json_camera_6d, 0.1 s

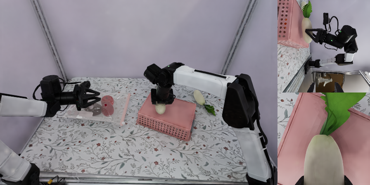R 109 52 773, 1 48 88, 100 -1 -1, 48. L -181 18 668, 99 -6 14, 5 -78 -63, 26. Camera 668, -1 -76 -64
{"right": {"position": [0.109, 0.052, 0.773], "rotation": [-0.002, -0.877, 0.481, 1.000, -0.009, -0.011], "gripper": 0.048}, "left": {"position": [-0.181, 0.018, 0.668], "rotation": [-0.146, -0.627, 0.765, 0.047, -0.777, -0.628], "gripper": 0.026}}

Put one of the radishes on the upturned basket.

{"right": {"position": [0.110, 0.052, 0.781], "rotation": [0.010, -0.889, 0.457, 1.000, 0.000, -0.022], "gripper": 0.042}, "left": {"position": [-0.181, 0.018, 0.668], "rotation": [-0.145, -0.628, 0.765, 0.047, -0.776, -0.628], "gripper": 0.026}}
